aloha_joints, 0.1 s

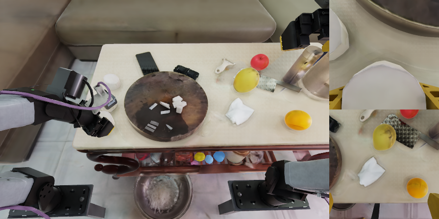R joints -13 77 97 -83 -7 -11, 275 -358 305, 47 1 -88, -1 -100 -1, 93. L joints -20 70 32 -26 11 22, 233 192 47, 33 -32 -89, -70 -72 0, 58. Camera -77 -4 549, 58 -2 -82, -3 -100 1
[-0.346, 1.222, 0.550, -0.461, 0.194, 0.383, 0.63, -0.235, 1.342, 1.697, -1.444, -0.116, -0.196, 1.00]

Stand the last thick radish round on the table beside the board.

[-0.346, 1.283, 0.466, -0.283, 0.197, 0.395, 0.19, -0.235, 1.342, 1.697, -1.444, -0.116, -0.196, 1.00]
